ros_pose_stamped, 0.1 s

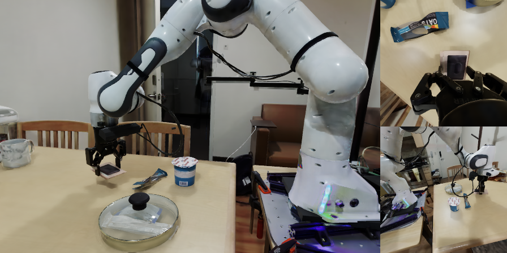R 662 -97 52, 0 -1 -100, 50 87 -1, 77. Camera 257 614 399, 15 -96 -23, -99 -16 2
pose: {position: {x: 0.6616, y: -0.0972, z: 0.0522}, orientation: {x: 0.258, y: 0.966, z: -0.005, w: 0.001}}
gripper: {position: 0.0771}

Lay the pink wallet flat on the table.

pose: {position: {x: 0.6793, y: -0.0571, z: 0.0481}, orientation: {x: 0.259, y: 0.966, z: -0.003, w: 0.000}}
gripper: {position: 0.0374}
